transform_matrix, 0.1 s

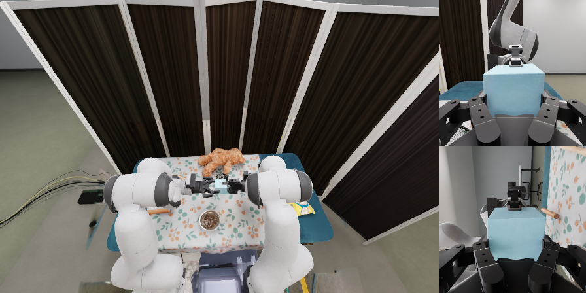R 435 -49 213, -3 100 0, 0 0 -100, 60. L 437 -12 214, 3 -100 0, -100 -3 0, 59. Camera -120 -7 1131, 70 -2 -71, -2 -100 1
right matrix: 1.000 -0.002 -0.026 0.435 0.026 -0.004 1.000 -0.049 -0.003 -1.000 -0.004 0.213; gripper: 0.060
left matrix: 0.003 -1.000 0.028 0.437 -0.002 -0.028 -1.000 -0.012 1.000 0.003 -0.002 0.214; gripper: 0.059

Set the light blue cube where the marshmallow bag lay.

right matrix: 1.000 -0.002 -0.030 0.436 0.030 -0.001 1.000 -0.049 -0.002 -1.000 -0.001 0.213; gripper: 0.020
left matrix: 0.003 -1.000 0.030 0.435 -0.003 -0.030 -1.000 -0.015 1.000 0.003 -0.003 0.214; gripper: 0.085
